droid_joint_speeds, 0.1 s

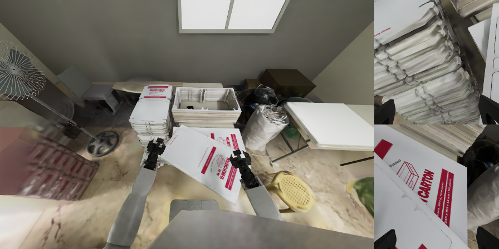R joints 30 -17 4 112 12 -24 -6, 440 -287 170, 87 -11 -47, 13 -88 45, 76. L joints -18 18 -4 -102 -10 20 -1, 533 295 166, 90 4 -43, -17 -88 -43, 76. Torso joints -170. Base. Camera 160 61 895, 60 1 -80, 1 -100 -1

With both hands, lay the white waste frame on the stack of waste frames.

[0.13, -0.03, 0.05, 0.01, 0.15, 0.11, -0.09, 0.16, -0.08, 0.04, -0.01, 0.00, -0.12, -0.21, -0.09, 0.16, 0.000, 0.000, 0.000, 0.00]
